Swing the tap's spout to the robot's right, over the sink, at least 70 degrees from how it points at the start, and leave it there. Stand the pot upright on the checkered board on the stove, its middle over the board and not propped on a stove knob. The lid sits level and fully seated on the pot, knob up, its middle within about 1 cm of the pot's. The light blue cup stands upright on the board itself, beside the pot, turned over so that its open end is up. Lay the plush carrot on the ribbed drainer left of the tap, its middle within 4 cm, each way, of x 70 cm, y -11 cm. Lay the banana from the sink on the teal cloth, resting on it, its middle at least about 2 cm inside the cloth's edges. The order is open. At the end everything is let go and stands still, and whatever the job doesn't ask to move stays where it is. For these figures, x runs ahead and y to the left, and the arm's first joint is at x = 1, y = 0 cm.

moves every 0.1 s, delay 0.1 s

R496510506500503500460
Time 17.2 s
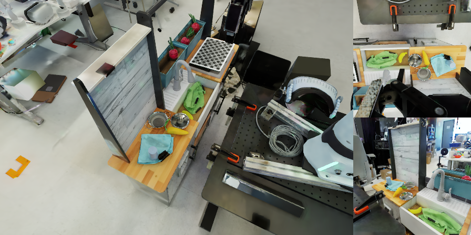C556 R541585378501600492455493411085e639497318

R491521512501506500460
R482543525501513501460
R475561537501519501460
R470577546501523501460
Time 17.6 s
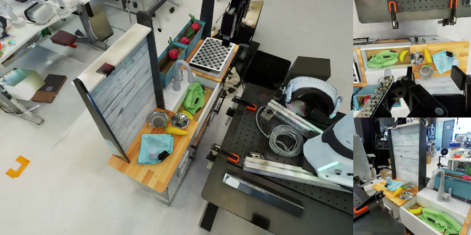C556 R538591380499600494450494414057e636497320

R466585551501525500460
R464588553501526500460
R462588553500527500468
R459585555500527501478
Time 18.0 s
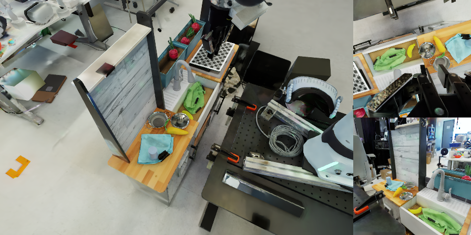C556 R530615393497600496431495428017e619498331

R457584557501527501488
R457584558501527501500
R456586559502527501500
R457585558502526501500
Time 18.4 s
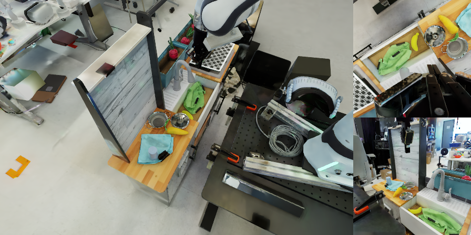C556 R521638407495600498415495448000e599507344

R457585558502525501500
R467574554501522501500
R476563552501518501500
R497543549501512501500
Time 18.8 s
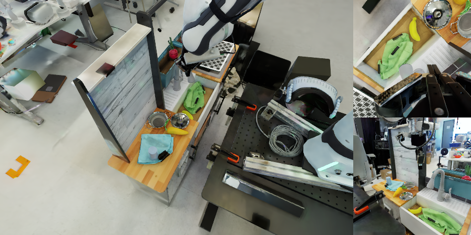C556 R512664421495600501405495471000e581523357

R513527548501508501500
R523512550501505502500
R527503551
R522499555
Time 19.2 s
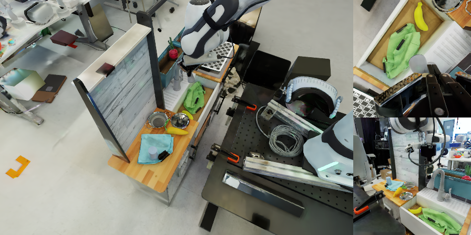C556 R517671432495600502403496477000e578531363

R515499557
R502501558
R492504558
R485505551
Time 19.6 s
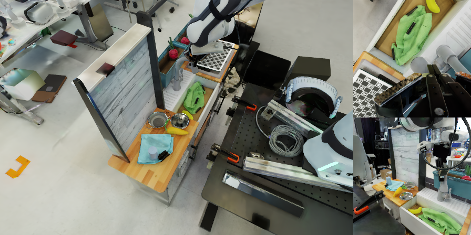C556 R523669448493600505403495478000e581533369

R481506544
R487506517
R493506492
R502504457498497500500
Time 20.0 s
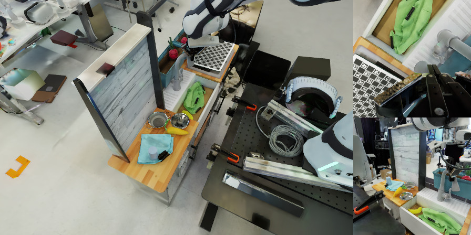C556 R520670457493600504403494478000e580539373

R507502430498496500500
R505502410500489501540
R503500399501482502540
R497502400503473502540
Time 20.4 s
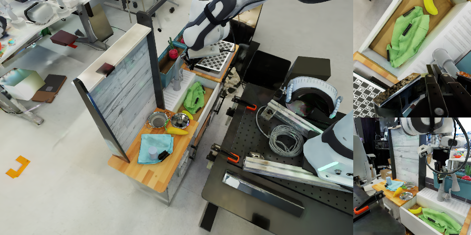C556 R518675437493600503405494470013e579534368

R494505406504467503540
R491508413505463503531
R490510419506461503522
R488512423506460503512
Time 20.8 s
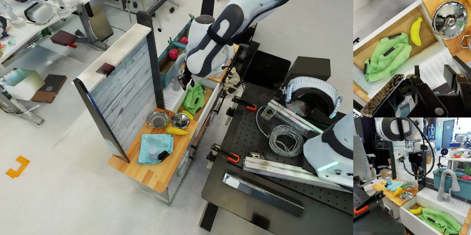C556 R513679409488599503420493440050e578529360

R486513424507460503500
R483520428507459503500
R481528432507459503500
R481536444506462503500
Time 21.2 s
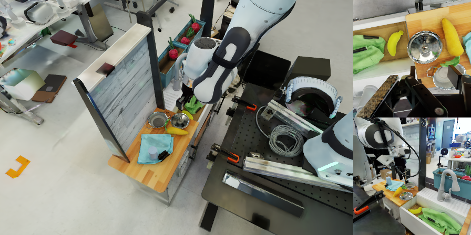C556 R508683389485599504446495416053e574529356

R481543455505466503500
R485539472504473503500
R486533484503479502500
R487521496503487502500
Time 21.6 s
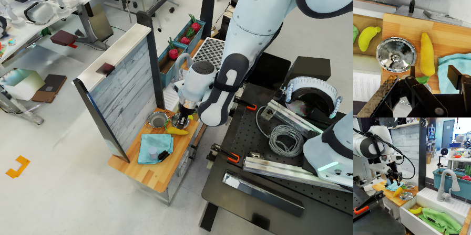C556 R505695372482598502478497403053e568536354

R488512502502492502500
R490505504502495502500
R492502505502497502500
R494502504501498501500
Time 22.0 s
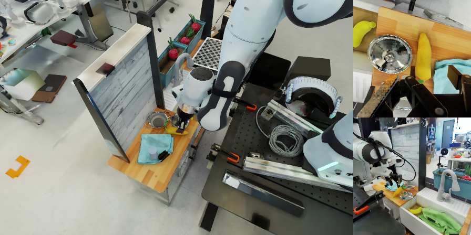C556 R503697371481598501482498402053e566540355

R495502504
R496502504
R497502503
R499502503
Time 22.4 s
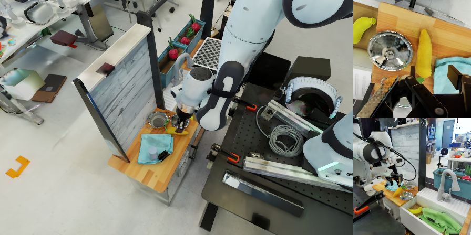C556 R502697372480598502484499401053e566540355

R500501502
hold
hold
hold
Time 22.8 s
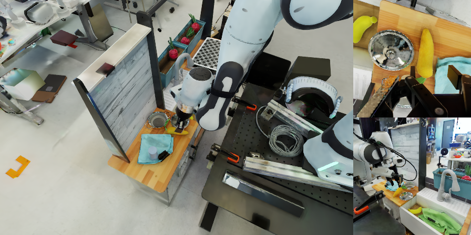C556 R502698372480598502484499401053e565541355

hold
R499509500500499500500
R497519501
R494528503
R492534504
R491532504500499501500
R491528504
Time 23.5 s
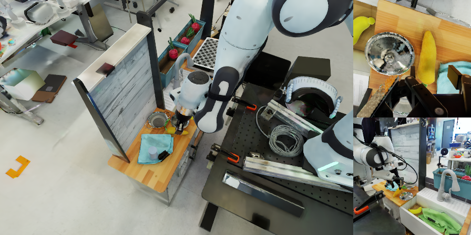C556 R501704373481598502485499401053e563546356

R492521503
R493515503
R494508502
R496504502
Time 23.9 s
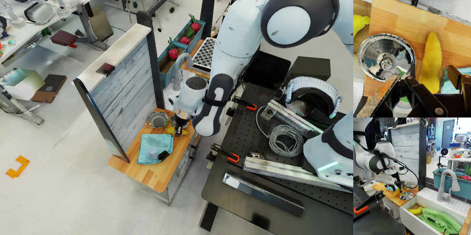C556 R500710373481598501486499401053e561552357

R497501501
R498500501
R498500501501499501460
R498500501501499501460
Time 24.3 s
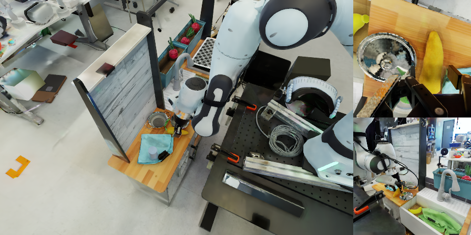C556 R499711374481598502486499401050e561553357

R499500500500500501460
R500501500500500500460
R500501500500500500471
R500500500500500500479
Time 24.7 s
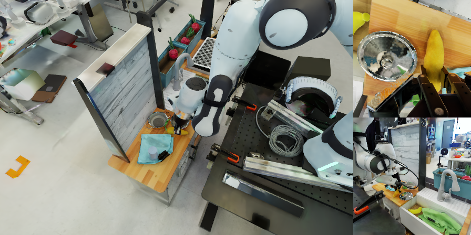C556 R499711374480598502486499401021e561553357

R500500500500500500479
R500500500500500500479
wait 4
R503489499
R506478499
R512461506
R519445514500502500490
R525446535500504500490
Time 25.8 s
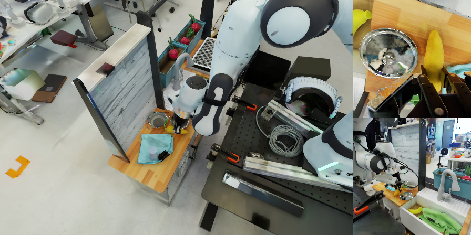C556 R499708375479598503486500401021e562551358

R531454553499506499490
R533468568498508499490
R533480575498509499490
R520495577497508499490
